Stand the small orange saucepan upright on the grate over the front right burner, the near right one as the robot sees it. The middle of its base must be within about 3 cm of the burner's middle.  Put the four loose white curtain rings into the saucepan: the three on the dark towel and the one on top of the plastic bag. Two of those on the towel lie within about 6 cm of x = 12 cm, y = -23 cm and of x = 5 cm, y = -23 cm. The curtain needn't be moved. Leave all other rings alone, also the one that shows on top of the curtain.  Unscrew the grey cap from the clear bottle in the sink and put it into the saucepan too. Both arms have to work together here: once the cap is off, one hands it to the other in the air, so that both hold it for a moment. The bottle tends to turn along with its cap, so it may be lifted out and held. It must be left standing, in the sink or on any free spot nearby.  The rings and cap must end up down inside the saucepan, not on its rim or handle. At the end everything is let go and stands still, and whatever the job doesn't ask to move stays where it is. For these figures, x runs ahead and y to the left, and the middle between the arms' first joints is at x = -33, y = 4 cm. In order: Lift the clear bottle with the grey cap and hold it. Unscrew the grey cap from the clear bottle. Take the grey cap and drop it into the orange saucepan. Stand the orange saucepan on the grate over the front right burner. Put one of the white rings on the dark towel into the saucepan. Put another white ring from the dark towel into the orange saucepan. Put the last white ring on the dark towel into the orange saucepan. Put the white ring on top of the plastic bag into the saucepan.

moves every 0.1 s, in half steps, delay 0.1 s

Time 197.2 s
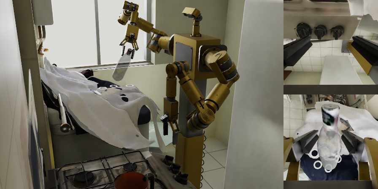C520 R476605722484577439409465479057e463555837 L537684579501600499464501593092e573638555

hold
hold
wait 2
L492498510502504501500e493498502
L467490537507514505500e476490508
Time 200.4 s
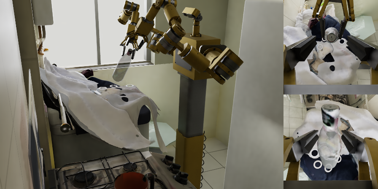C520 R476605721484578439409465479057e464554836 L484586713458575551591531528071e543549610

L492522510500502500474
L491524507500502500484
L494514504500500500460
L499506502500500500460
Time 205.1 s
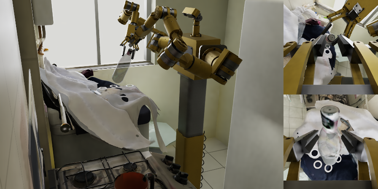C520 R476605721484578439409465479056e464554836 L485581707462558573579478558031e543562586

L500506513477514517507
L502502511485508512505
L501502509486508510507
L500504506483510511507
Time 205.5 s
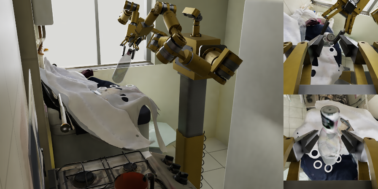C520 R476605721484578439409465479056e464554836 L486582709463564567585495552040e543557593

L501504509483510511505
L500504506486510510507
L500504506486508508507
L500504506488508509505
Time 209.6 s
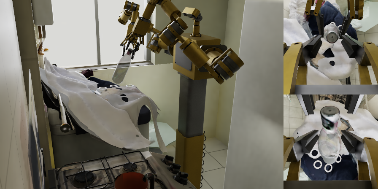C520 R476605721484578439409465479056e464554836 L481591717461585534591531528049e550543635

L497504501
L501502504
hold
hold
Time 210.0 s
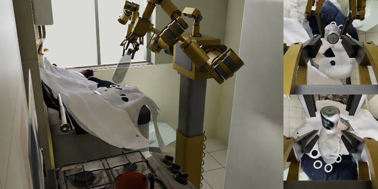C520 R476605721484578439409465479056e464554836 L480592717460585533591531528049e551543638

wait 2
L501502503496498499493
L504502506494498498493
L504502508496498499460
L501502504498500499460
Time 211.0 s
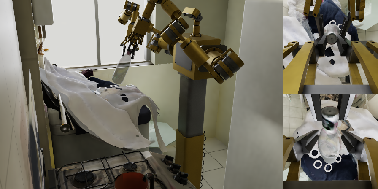C520 R476605721484578439409465479056e464554836 L481592718461587530591531529025e553543643

L501500498516466487490
L499500502532430476490
L498500499535422474490
L501500498533422474490
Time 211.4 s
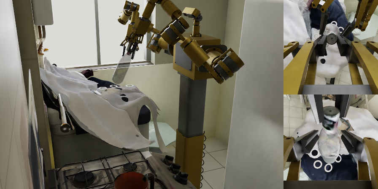C520 R476605721484578440409465479056e464554836 L481592718461587530578514561025e553543643

L501500498534424472490
L498500499536422473490
L498500499535422474490e513486498
L499500497533424474490e515486499
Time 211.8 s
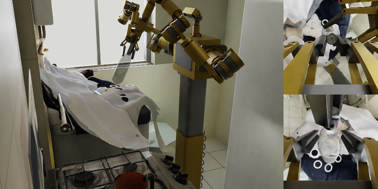C520 R476605721484578440409465479056e464554836 L481592718461587530528480594025e554542644

L501492492518458485490
L505484493503490497490
L510472489505500504490
L516464487511504506490
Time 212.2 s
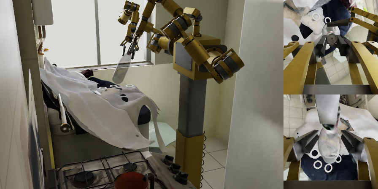C520 R476605721484578439409465478056e464554836 L482591717461587531501467594025e556539641

L512466479517508511490
L505476481524508515490
L505482474528510517490
L504482472529512515490
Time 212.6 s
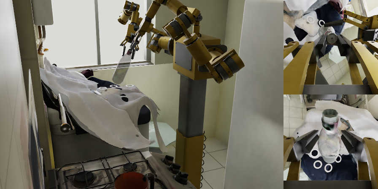C520 R476605721484578439409465479055e464554836 L485586715456578545510454588026e557535619

L505486474529512515490
L505486476529510515490
L505490476527510514490
L505490476529510515490
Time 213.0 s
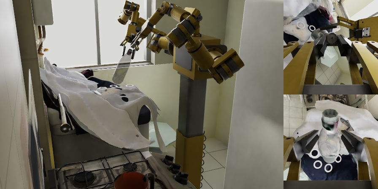C520 R476605721484578439409465479055e464554836 L486582712453561564524439576026e557540593

L505490476529510515490
L505492476527510514490
L505494481526508512490
L504496482522508510490
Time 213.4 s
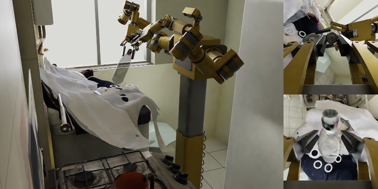C520 R476605721484578439409465479055e464554836 L487578709452540578537429560027e558550575

L503502486511504504490
L501504492
hold
hold
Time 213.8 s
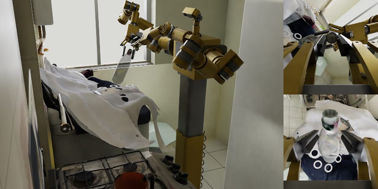C520 R476605721484578439409465479055e464554836 L487578707453533582541426553027e559556569

hold
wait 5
R497496501498502499490e499502504
R487488502494504493490e496510516
R473478503489506490490e492522533
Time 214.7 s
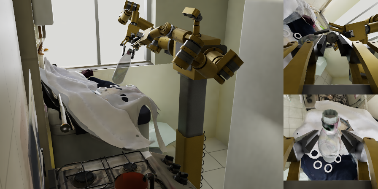C520 R476604721484577439409465479055e463555837 L487578707453533582541426553027e559556569

R457466508482512485490e488534549
R439456514475516482490e489548564
R420448526472520479490e492558580
R400444540468524478490e499564591
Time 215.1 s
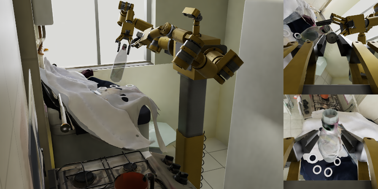C520 R466596722486569429404472492055e462562847 L487578707453533582541426553027e559556569

R379440556463528478490e510572602
R362440579463534480490e522576608
R348442606463538480490e537576609
R341444631461542484490e552576613
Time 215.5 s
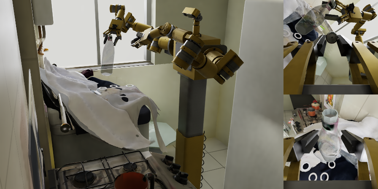C520 R442583734479551417402488517056e465576867 L487578707453533582541426553027e559556569

R336452662462546486490e569572613
R344460688466550489490e584564608
R353464710468552495490e598556600
R372468728471552498490e606548588
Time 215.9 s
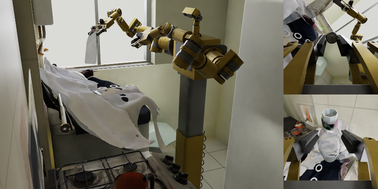C520 R410573766454531417413504549056e479589888 L487578707453533582541426553027e559556569

R396462739474552501490e610536577
R417478744482552502490e618520567
R440488738488550504490e617512553
R465480724489546507490e611508541
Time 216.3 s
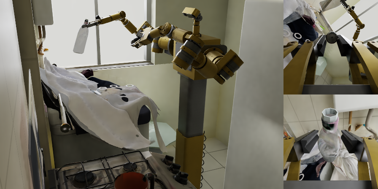C520 R390565813427517434435514575056e500595903 L487578707453533582541426553027e559556569

R484476701492540505490e600500530
R498476674496534505490e584494520
R506480641498528506490e570494513
R510484602499522504490e552496509
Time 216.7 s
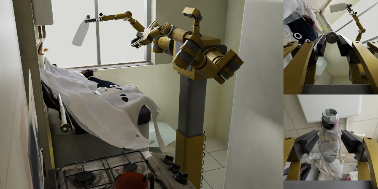C520 R387560851411510455457515589055e519596908 L487578707453533582541426553027e559556569

R508492558499512502490e530496505
R504496523e513498500
R500500506
hold
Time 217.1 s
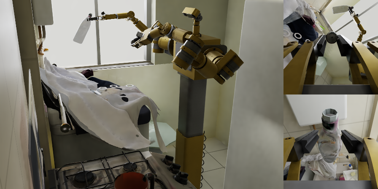C520 R388558861408508462463515592055e525595909 L487578707453533582541426553027e559556569

hold
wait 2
R494510500501502498490e502496501
R478540507503508492490e506486500
R460582515507514488490e513470500
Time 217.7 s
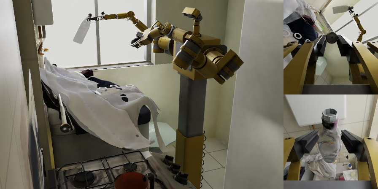C520 R387559862408509463465515592055e525594909 L487578707453533582541426553027e559556569

R450620520511518483490e516456497
R451650524515522478490e515442495
R464670523519520477490e512428490
R483680517520514480490e512420485
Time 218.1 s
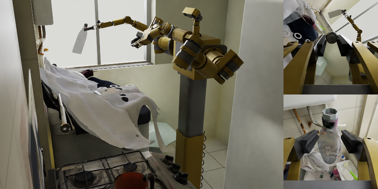C520 R378583867405522477480512597055e528585908 L487578707453533582541426553027e559556569

R505684510523508479490e506414479
R528682500521502478490e497410473
R550672491518496479490e491412467
R568662482515490478490e486418463
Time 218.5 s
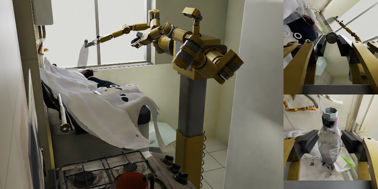C520 R380618868408536486485502599056e528569904 L487578707453533582541426553027e559556569

R578642480511490476490e481428463
R576616479506490479490e481440465
R564584483504492484490e482456472
R543554492502496488490e491476484
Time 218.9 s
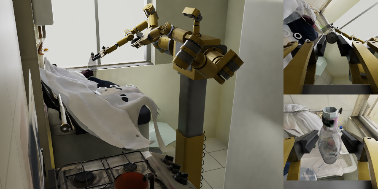C520 R394644862415549481478499598056e525555898 L487578707453533582541426553027e559556569

R520524499502498494490e499492496
R504504501
hold
hold
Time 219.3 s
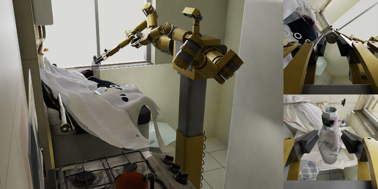C520 R398648862417552480477499597056e524552896 L487578707453533582541426553027e559556569

hold
hold
R492502497500498500490e482492491
R471512487502494501490e458502493
R445530476506488502490e430524500
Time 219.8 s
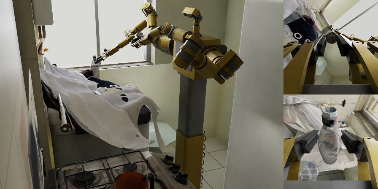C520 R396648862417551480476499597056e521552895 L487578707453533582541426553027e559556569

R420546456505484504490e405548504
R406566442505482504490e387570501
R401588432502482505490e380594496
R403610426499484504490e382616491
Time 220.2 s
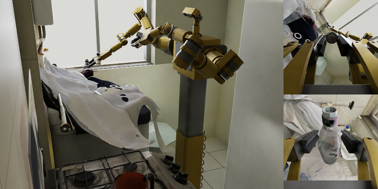C520 R379657854417549473466493594055e503563895 L487578707453533582541426553027e559556569

R417632429495488502490e395636485
R435646440495494502490e414648479
R456660456494500500490e436654477
R478666473492504497490e460650475
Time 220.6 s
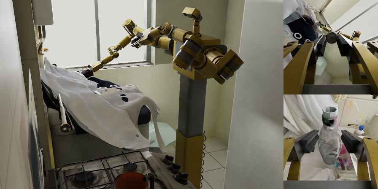C520 R361681843417545467460492591055e484588892 L487578707453533582541426553027e559556569

R493654485493506495490e480636473
R503628492493508495490e496614477
R519614513498508495490e507588486
R520578514499506496490e508552490
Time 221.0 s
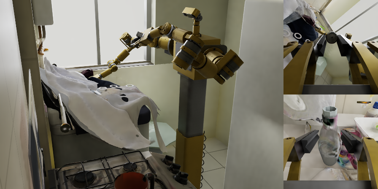C520 R359709841416545469464497593055e479613887 L487578707453533582541426553027e559556569

R510532502e503522497
R503508497
hold
hold
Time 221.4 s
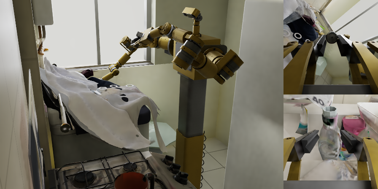C520 R361716841416546470465498594055e480620886 L487578707453533582541426553027e559556569

hold
R502506501
R500512500
R500514500501498498490
R501514498
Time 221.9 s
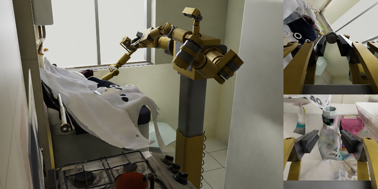C520 R361717842417546470465497594055e480620886 L487578707453533582541426553027e559556569

R498504499500500500518
R500502500500500500518
R502502501500500500517
R502502501500500500506
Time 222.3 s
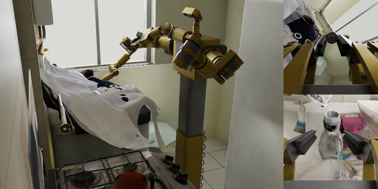C520 R361718842417547470465497593069e480621886 L487578707453533582541426553027e559556569

hold
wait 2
R523480508
R545462517
R564444530499498502500
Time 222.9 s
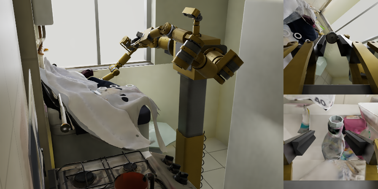C520 R364715841416545469465498594071e480617887 L487578707453533582541426553027e559556569

R571428532499496504500
R569416534499496504500
R564408530498496506500
R558404528499494508500
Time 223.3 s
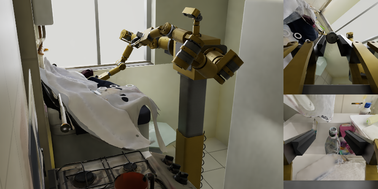C520 R377698846415541466463500593071e480598890 L487578707453533582541426553027e559556569

R555404524498494510500
R544398514497494509493
R535394504497496508493
R525386496498496510488
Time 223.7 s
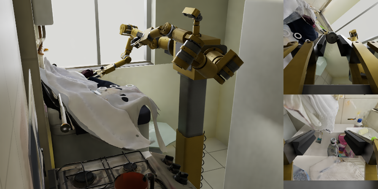C520 R387678849414534461459500591068e481580888 L487578707453533582541426553027e559556569

R522382493498494510493
R519386483497494509492
R516390474497494509495
R513398454497492508494
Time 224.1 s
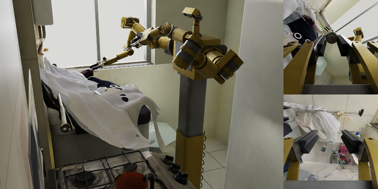C520 R392655847414528458456500590056e484563884 L487578707453533582541426553027e559556569

R508402437500490506500
R507404428500488506500
R506404426498488506500
R507406424498490506495
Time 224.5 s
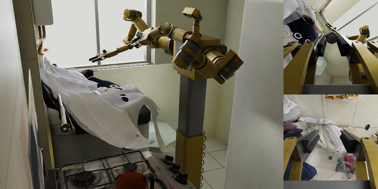C520 R394636834416524451450500586052e490549878 L487578707453533582541426553027e559556569

R507406424500490506495
R506420436500490506500
R507432447501492504500
R504464472
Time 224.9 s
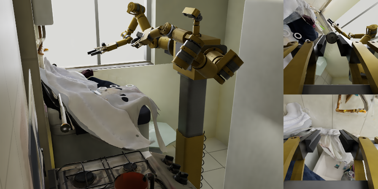C520 R396619819419521445443500582047e496538871 L487578707453533582541426553027e559556569

R501486492
hold
hold
R497500501e499506508
R493502506497502501500e504512518
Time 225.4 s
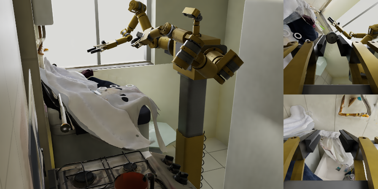C520 R396616817420520444442499582047e499536870 L487578707453533582541426553027e559556569

R489504513495506502500e507520532
R484510513496508501500e513530547
R481512510494508500500e517540557
R478510503490508498500e518552566
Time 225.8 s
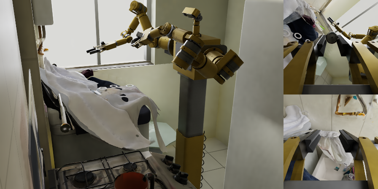C520 R393618819417519447446500584047e500540876 L487578707453533582541426553027e559556569

R478516490488506498500e517566570
R481516470488502498500e512580571
R486516446487498495500e505590568
R494508417487490495500e498600559
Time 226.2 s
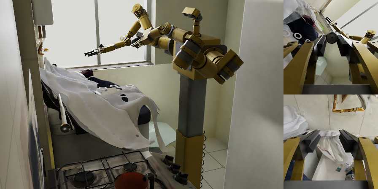C520 R389623817416518449449506586047e503554890 L487578707453533582541426553027e559556569

R503496386487482495500e487606548
R514478358488476498500e473610533
R532458333489470502500e460608517
R554436313492462505500e447602500
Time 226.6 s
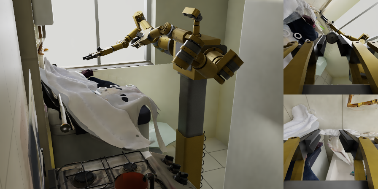C520 R391624793424518438439513578047e499574898 L487578707453533582541426553027e559556569

R579414301496454511500e438590484
R605394302499450519500e431576468
R629382311502446524500e425558455
R652378330504444529500e424538445
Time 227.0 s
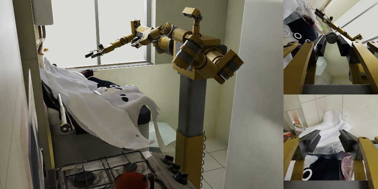C520 R409610755447514416416507554047e487591895 L487578707453533582541426553027e559556569

R667378352508446535500e427518439
R677392377510448538500e430500434
R680396404511450547500e439482433
R675420430511454545500e449470436
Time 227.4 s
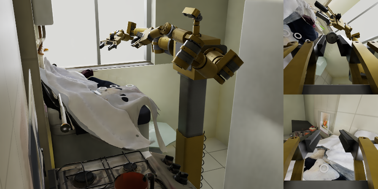C520 R442589727480513403404480518047e473594883 L487578707453533582541426553027e559556569

R661436450512458543500e457464442
R642456467513464541500e466460447
R620470480510470538500e474460454
R595480490508478531500e483466464
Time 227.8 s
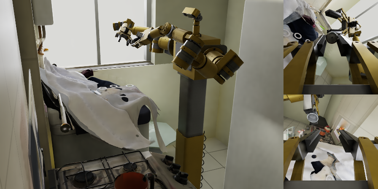C520 R473579717503520402413452488047e465588872 L487578707453533582541426553027e559556569

R567488497507484522500e488472474
R539492497503490514500e495482485
R513496498500496506500e498492493
hold
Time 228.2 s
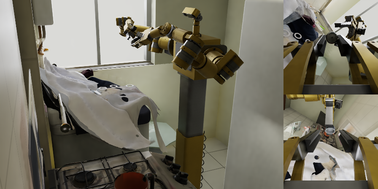C520 R485577717510524403422442477047e463584868 L487578707453533582541426553027e559556569

hold
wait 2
R502502482e492492482
R507506447e478482449
R514508439e475478440
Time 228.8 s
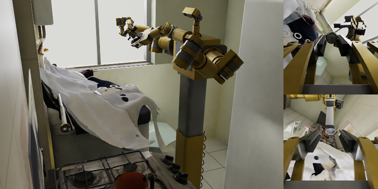C520 R485577714510524403422442477047e462583866 L487578707453533582541426553027e559556569

R517506466e486488463
R508502490
hold
hold
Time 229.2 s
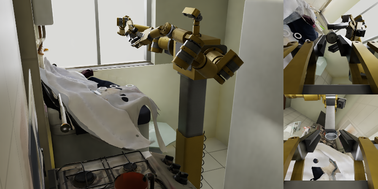C520 R487578708511524404422442477047e459581859 L487578707453533582541426553027e559556569

hold
R500500500500500500460
R500500500500500500460
R500500500500500500465
R500500500500500500473
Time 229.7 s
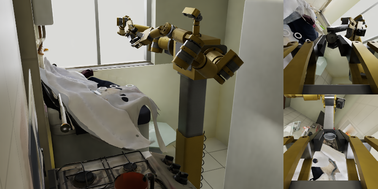C520 R486578707510524404422441477027e459581859 L487579707453533582540426553027e559556569

R500500500500500500473
R500500500500500500473
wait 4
L500500500500500500524
L500500500500500500524
L500500500500500500522
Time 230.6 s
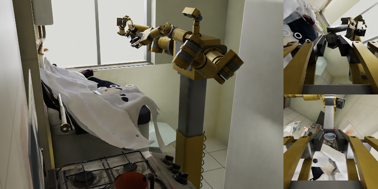C520 R486578707510524404422441477027e459581859 L487579707453533582540426553036e559556569

L500500500500500500506
hold
hold
hold
L512484479500500500515
